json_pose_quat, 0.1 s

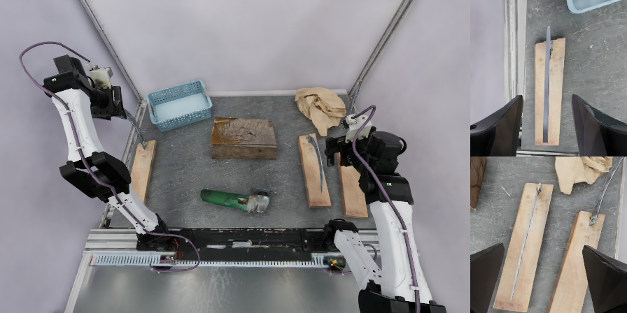R 262 -313 248, 88 7 -47, 17 -97 19, 86. L 391 466 273, 53 5 -84, 7 -100 -1, 52. Camera -113 13 855, 49 3 -87, 1 -100 -3
{"right": {"position": [0.262, -0.313, 0.248], "rotation": [0.036, 0.849, 0.124, 0.512], "gripper": 0.086}, "left": {"position": [0.391, 0.466, 0.273], "rotation": [0.017, -0.960, -0.033, -0.279], "gripper": 0.052}}

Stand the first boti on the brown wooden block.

{"left": {"position": [0.380, 0.465, 0.278], "rotation": [0.011, -0.963, -0.039, -0.265]}}
